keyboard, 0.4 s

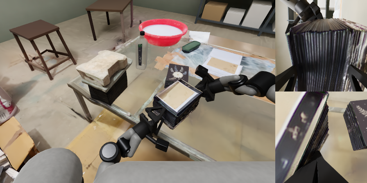R 248 454 438, -64 69 33, 44 -2 90, 0. L 98 454 318, 78 -6 62, 5 100 3, 77. Base. Camera 561, 0 71 70, 100 0 0

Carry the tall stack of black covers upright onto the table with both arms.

R> d42 r3 s21 i1 e5 j1 L> d33 r2 s9 e6
